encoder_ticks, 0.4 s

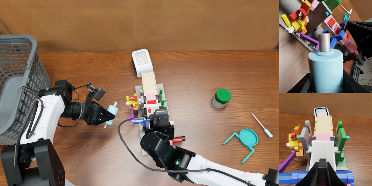R joints 57 81 37 6 48 28, 295 -22 170, 92 7 -38, 8 -100 0, 10. L joints 10 98 71 -70 56 47, 302 154 180, 6 -83 -55, -59 -48 65, 38. Camera 20 36 866, 48 0 -88, -2 -100 -1
2701,2964,2466,2121,2590,2364,10,2160,3166,2854,1253,2690,2581,38

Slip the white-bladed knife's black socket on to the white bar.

2678,2960,2510,2039,2538,2384,0,2160,3166,2854,1253,2690,2581,28
